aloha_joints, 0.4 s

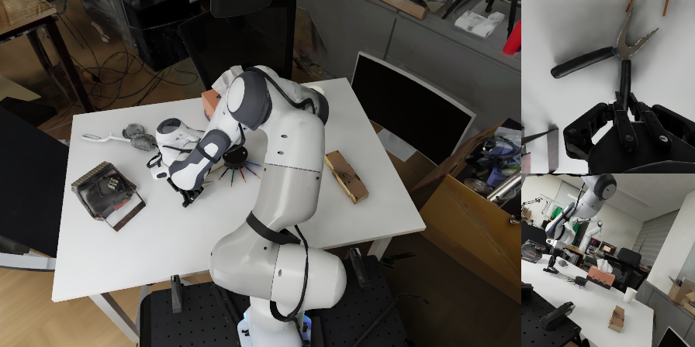R joints -16 52 39 -119 -60 145 -82, 471 245 24, -3 -2 -100, -52 -85 3, 19. Camera -303 51 1146, 61 -4 -79, -7 -100 0
[-0.284, 0.901, 0.685, -2.071, -1.039, 2.530, -1.440, 0.22]

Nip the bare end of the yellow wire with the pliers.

[-0.276, 0.905, 0.684, -2.051, -1.063, 2.549, -1.432, 0.00]
